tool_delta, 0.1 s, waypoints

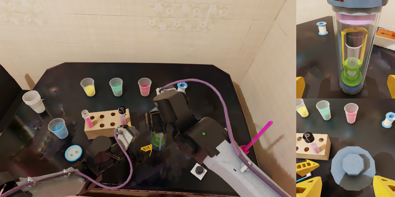R 44 506 353, -20 64 74, 97 4 23, 56. L -29 644 343, 74 22 64, 66 -1 -75, 93. Camera 788, 0 77 64, 100 0 0

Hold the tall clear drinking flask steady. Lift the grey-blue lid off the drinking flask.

R500501500500500500499 L523511514494527503500
